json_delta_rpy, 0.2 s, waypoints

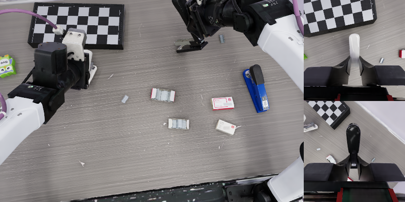R 479 -156 177, 57 44 -70, 61 -79 0, 24. L 412 174 79, 66 -21 -72, -30 -95 0, 28. Camera 120 11 733, 27 -5 -96, -12 -99 2

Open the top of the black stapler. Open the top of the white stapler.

{"right": {"position": {"x": -32.7, "y": -26.4, "z": -33.8}, "rotation": {"roll": -5.6, "pitch": 6.9, "yaw": -0.5}, "grip": 0.00}, "left": {"position": {"x": -25.4, "y": 8.9, "z": -14.2}, "rotation": {"roll": 0.2, "pitch": -0.3, "yaw": -0.4}, "grip": 0.00}}
